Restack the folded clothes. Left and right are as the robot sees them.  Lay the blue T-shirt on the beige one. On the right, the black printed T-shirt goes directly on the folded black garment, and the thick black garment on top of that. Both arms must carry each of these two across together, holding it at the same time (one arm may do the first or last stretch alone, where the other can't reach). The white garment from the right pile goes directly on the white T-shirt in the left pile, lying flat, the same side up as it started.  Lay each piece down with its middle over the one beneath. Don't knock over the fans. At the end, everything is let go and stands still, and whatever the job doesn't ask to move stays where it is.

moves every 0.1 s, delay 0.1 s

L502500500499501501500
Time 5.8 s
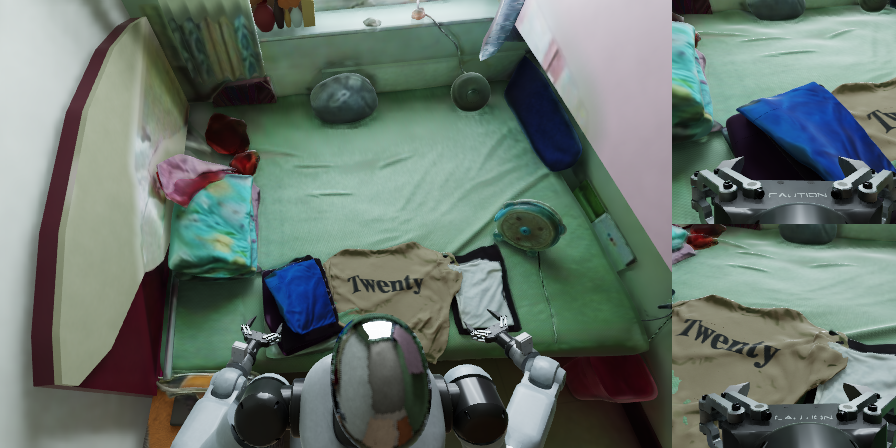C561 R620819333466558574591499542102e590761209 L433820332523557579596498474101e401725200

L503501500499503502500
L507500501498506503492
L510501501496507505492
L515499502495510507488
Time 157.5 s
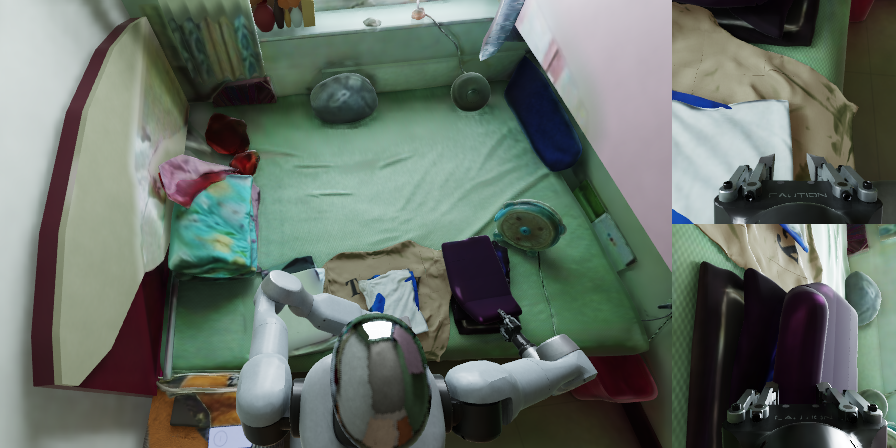C561 R651846344472539588499408540036e639732278 L564852322549586511522500402037e450741328

R503502498
R503502498
R502502498
R502502498
R502500498499500499514
R502499498499500499511
R502498499499500499521
R504495501500501499514
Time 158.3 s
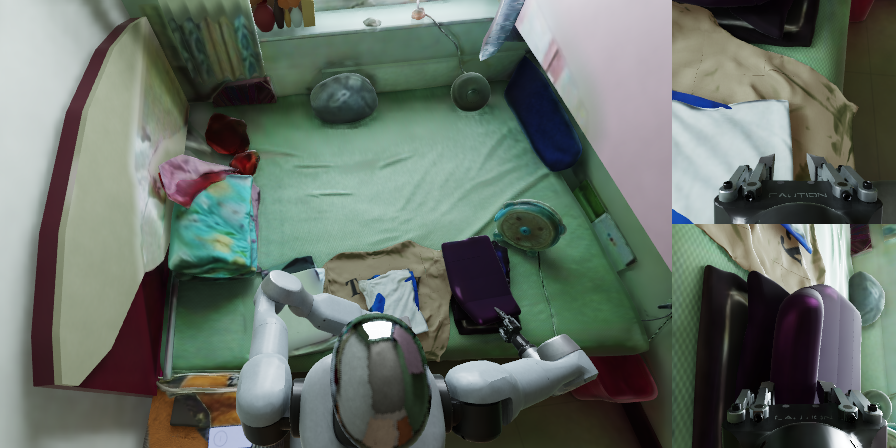C561 R650847343472540587499409542047e639732278 L564852322549586511522500402037e450741328

R505496498500501499509
R505497494
R508496487
R510495480e505498485
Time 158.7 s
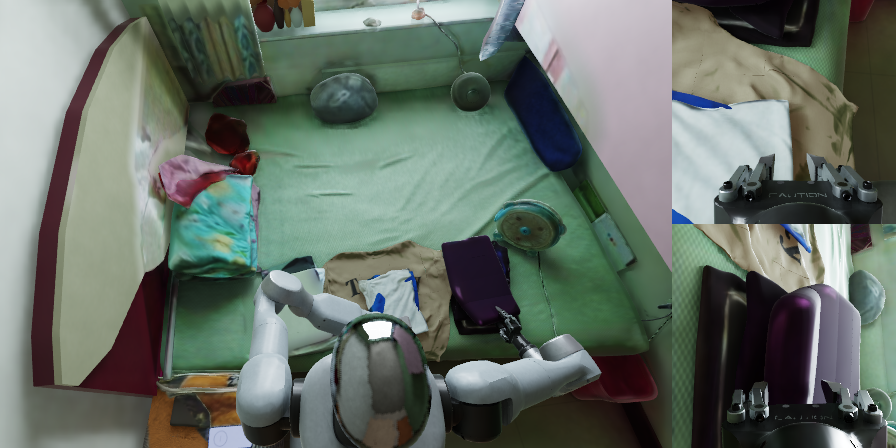C561 R651846342472540587499409542058e640730277 L564852322549586511522500402037e450741328

R511495474e505498481
R514493473
R512492473
R511490473
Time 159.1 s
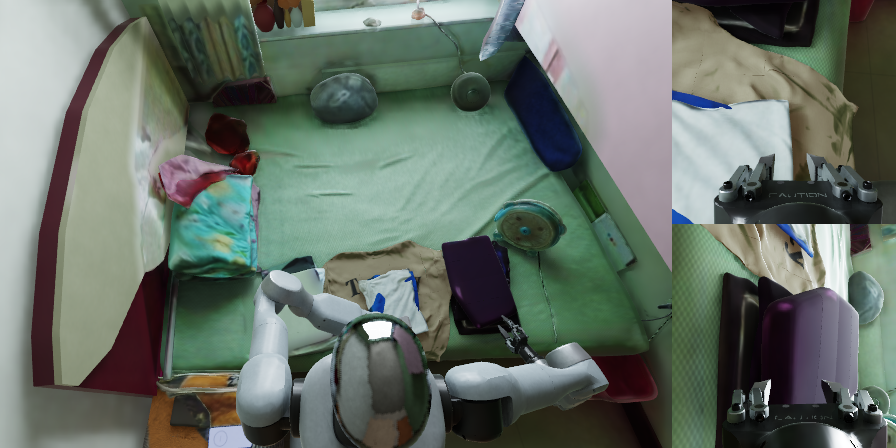C561 R654844332472540587499409542058e642729272 L564852322549586511522500402037e450741328

R510480477500500499508
R508472481500500500508e514470483
R507459488501500500512e517456480
R506452492501501499508
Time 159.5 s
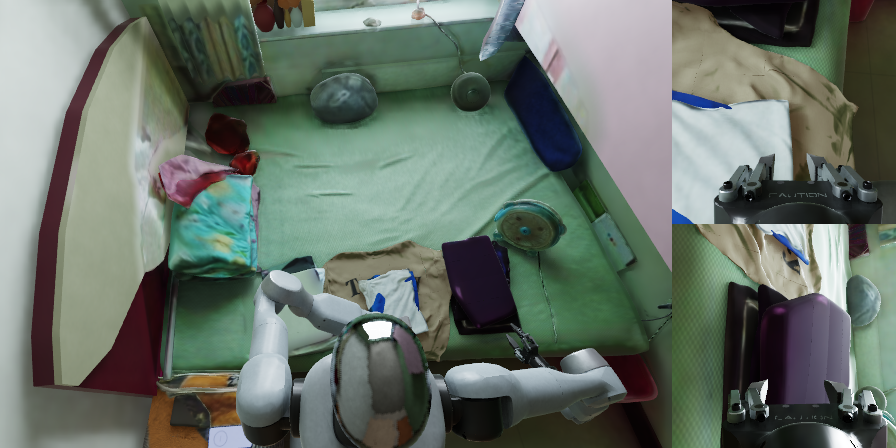C561 R656837324471541587498409542064e645722268 L564852322549586511522500402037e450741328

R504454495501501500508
R501458498501501501505
R501470500
R502479501
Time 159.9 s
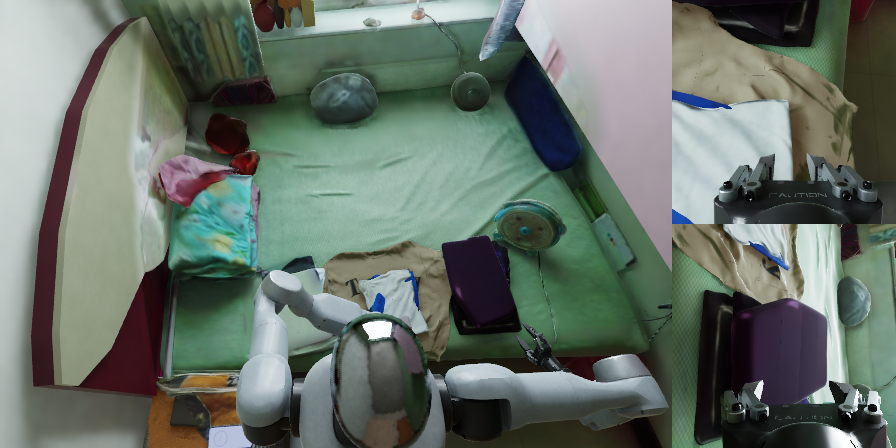C561 R658819320472541587499410543075e650703262 L564852322549586511522500402037e450741328

R500490502
R502495502
R502497502
R502497502
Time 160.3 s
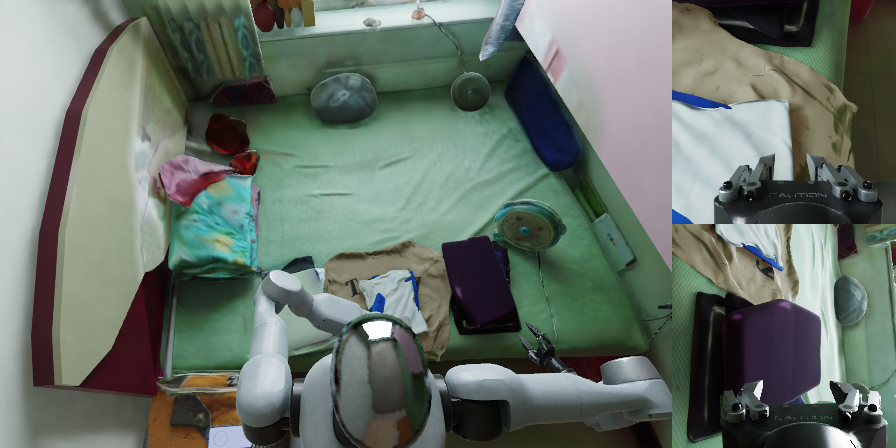C561 R658816320472541587499409542075e651699260 L564852322549586511522500402037e450741328

R502497502
R502498501
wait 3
L499502501
L497505501
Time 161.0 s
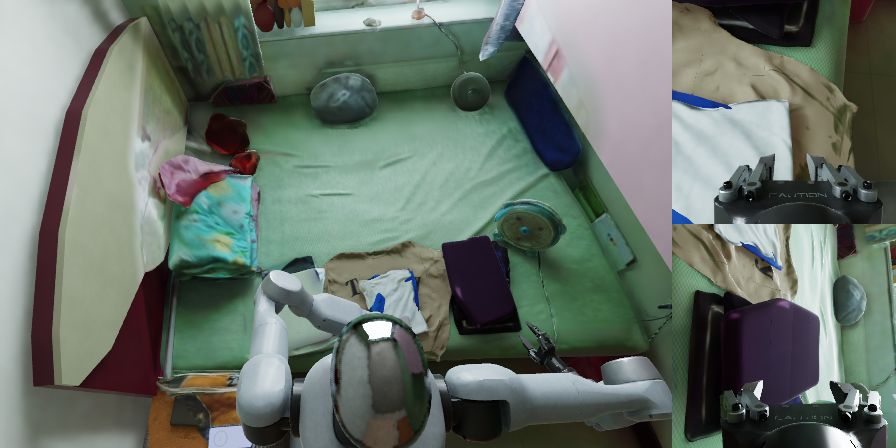C561 R658815320472541587499409542075e651699260 L564852322549586511522500402037e450741328

L497505500
L497505500499499500500
L497505501
L497504501500499500500e495507494
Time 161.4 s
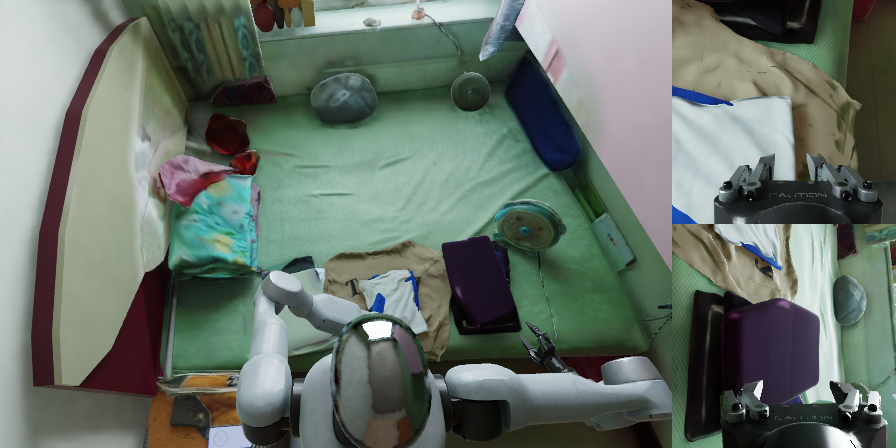C561 R658815320472541587499409542075e651699260 L563854323550586512523500403037e450742327

L497505501500498501500e495508494
L497505501
L498503503
L499504501
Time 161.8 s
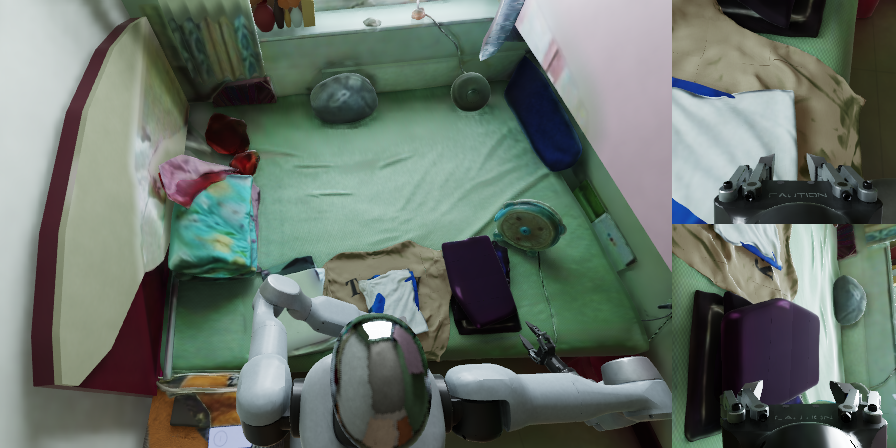C561 R658815320472541587499409542075e651699260 L561856323548587512524500403037e449744326

L500506499
L500506499
L501506499
L501507499e498508494
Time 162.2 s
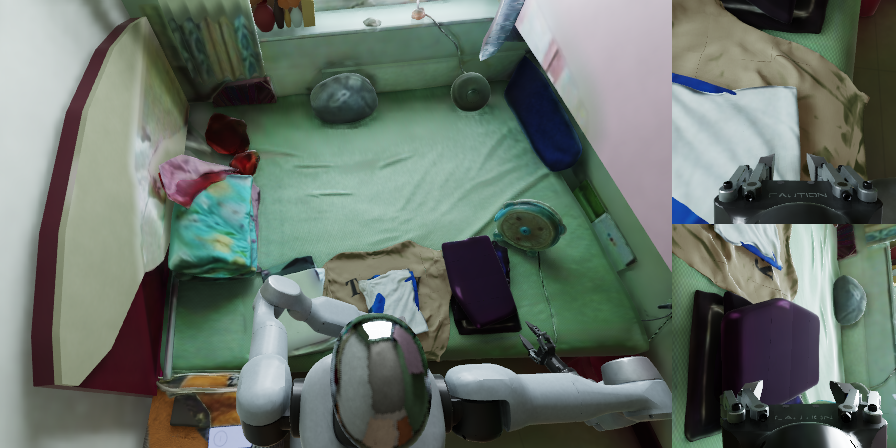C561 R658815320472541587499409542075e651699260 L561858324548587513525500403037e449745325

L500507498e497508493
L499506500
L500506502
L501505500
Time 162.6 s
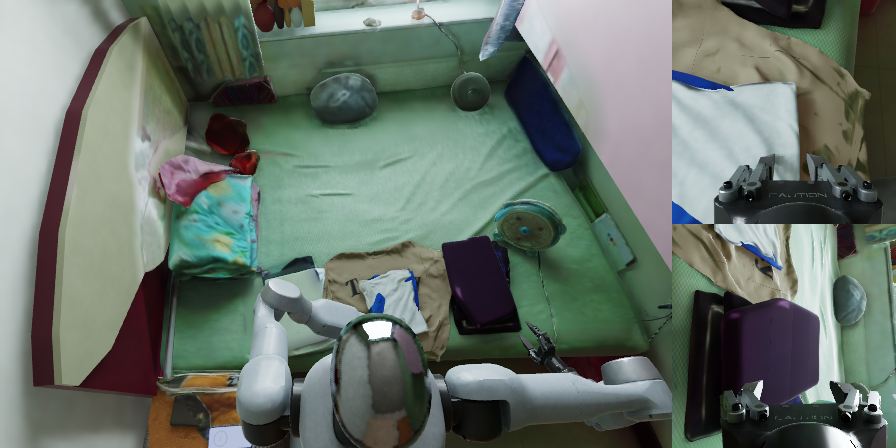C561 R658815320472541587499409542075e651699260 L561861324548587513525500403037e449747323

L500500500
L500500500
hold
hold
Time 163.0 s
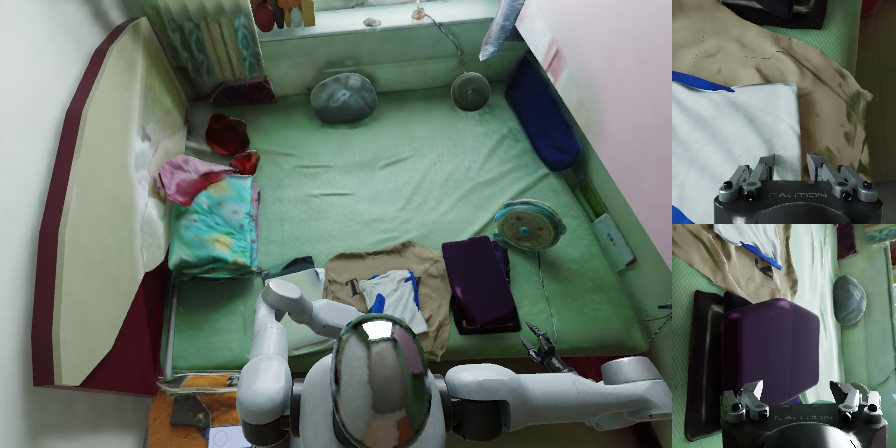C561 R658815320472541587499409542075e651699260 L562861324549586513525500403037e449747323

L500501500500500500464
L500501500500500500464
L500502499500500500476
L500502499500500500492
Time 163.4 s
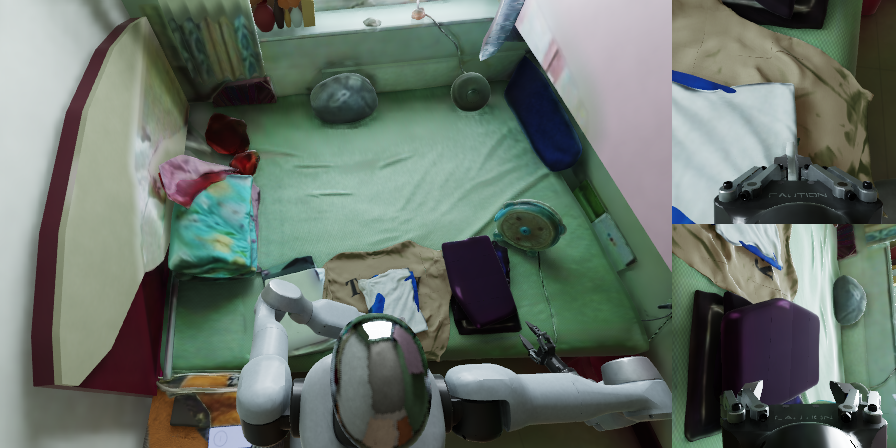C561 R658815320472541587499409542075e651699260 L562861324549586513525500403009e449747323

L500501499500500500492
L500501499500500500492
hold
hold
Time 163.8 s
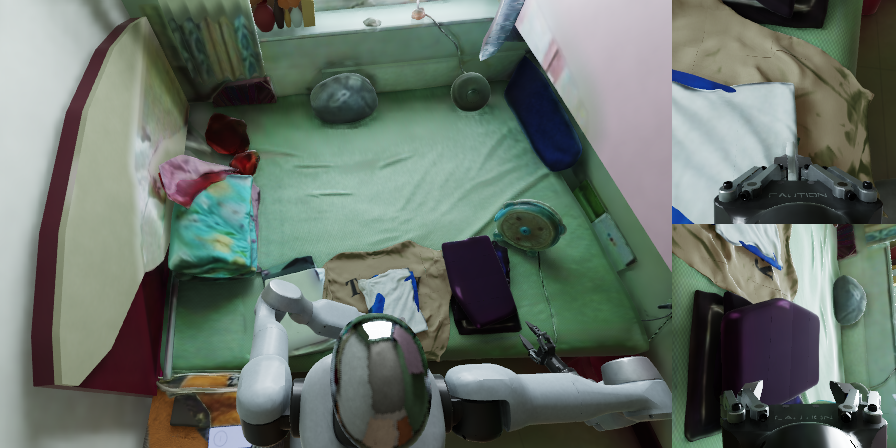C561 R658815320472541587499409542075e651699260 L562862324549586513525500403009e450747323

hold
hold
L500496500
L500493501
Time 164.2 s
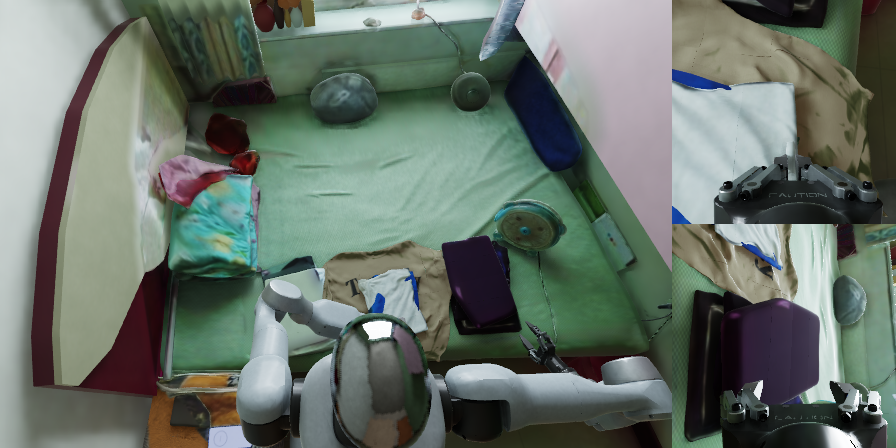C561 R658815320472541587499409542075e651699260 L562862324549586513525500403009e449747323

L500484504
L499477507
L498468513
L498463517
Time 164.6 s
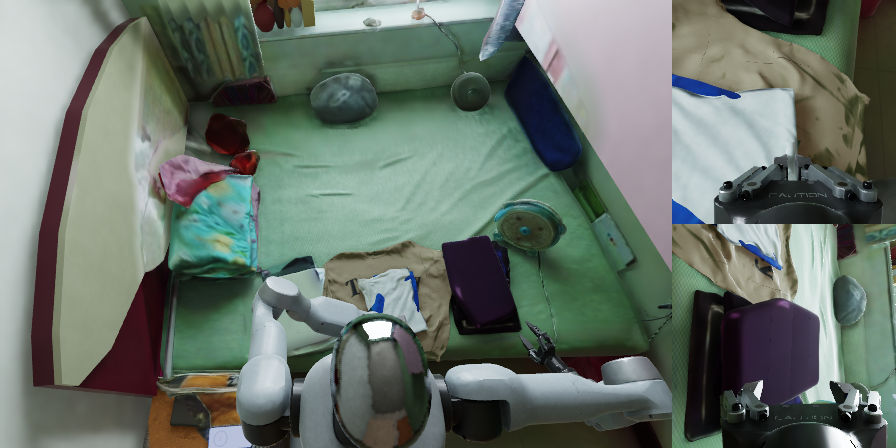C561 R658815320472541587499409542075e651699260 L561856325548587512525500403009e447744325

L497458524
L496457526
L494456527
L494455528
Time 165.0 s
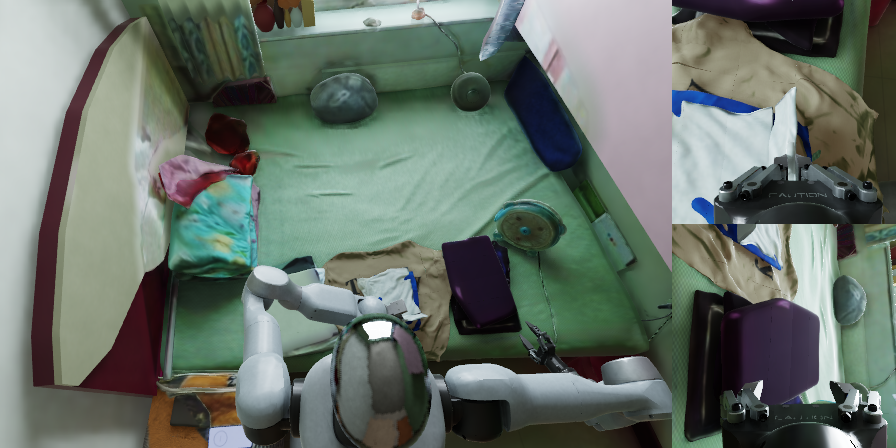C561 R658815320472541587499409542075e651699260 L558840334548587513525500403010e441734330

L493454529e489457516
L492453527e490453515
L490453525
L488454523
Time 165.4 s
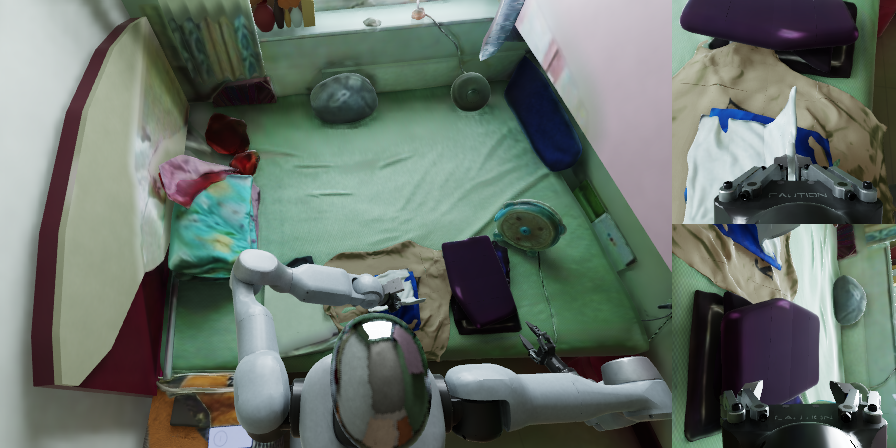C561 R658815320472541587499409542075e651699260 L554822346548587513525500403010e436718335

L490452524
L490451524e489452504
L490453523e492448503
L489455524
